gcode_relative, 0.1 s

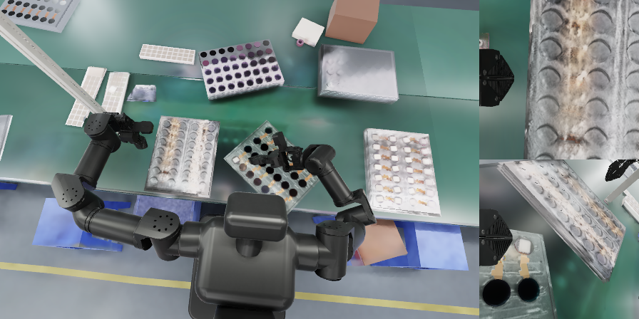R 379 -7 85, 7 77 -64, 72 -48 -50, 0. L 405 524 101, 1 -3 -100, -100 -2 0, 0. Camera 24 34 1177, 31 1 -95, 8 -100 1

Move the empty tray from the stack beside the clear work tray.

T1 G91 G1 X-1.0 Y26.4 Z4.4 A-0.3 B-1.5 C3.6 S0.0
